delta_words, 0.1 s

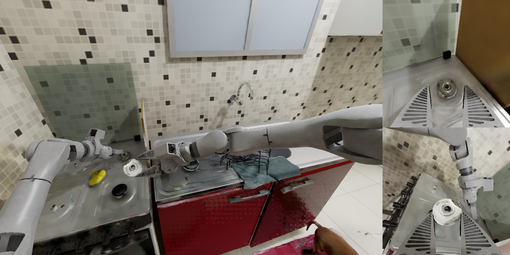R -209 443 453, -90 43 10, -17 -54 82, 60. L -402 529 665, 11 62 78, 99 0 -14, 77. Base. Camera 616, 0 50 87, 100 0 0

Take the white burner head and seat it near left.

R right 0 close 12 L left 2 near 1 tipaway 0 open 1 B500500500
